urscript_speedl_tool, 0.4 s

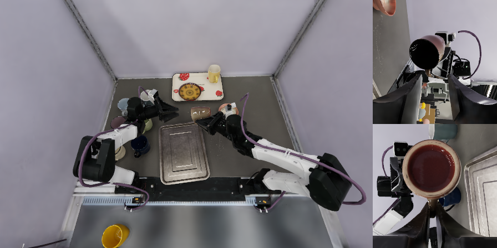R 37 642 368, -66 25 71, 27 96 -9, 9. L -72 627 417, 93 6 36, 6 -100 2, 39. Camera 852, -3 88 48, 100 4 0

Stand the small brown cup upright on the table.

speedl(in_tool([0.004, -0.016, -0.006, 0.22, -0.01, 0.21]), a=5) # right
rq_move(255) # right
speedl(in_tool([-0.002, -0.006, 0.003, 0.02, -0.01, -0.02]), a=5) # left
rq_move(135) # left
